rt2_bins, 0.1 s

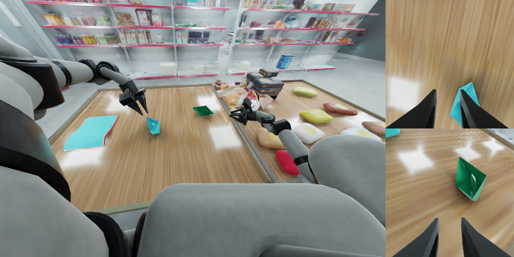R 589 -193 152, 52 78 -34, 85 -47 24, 23. L 469 276 255, -19 -32 -93, -31 92 -25, 23. Base. Camera 66 59 563, 70 -2 -72, -1 -100 2

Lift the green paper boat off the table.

0 128 128 128 128 128 128 188 128 128 128 128 128 128 190 132 127 128
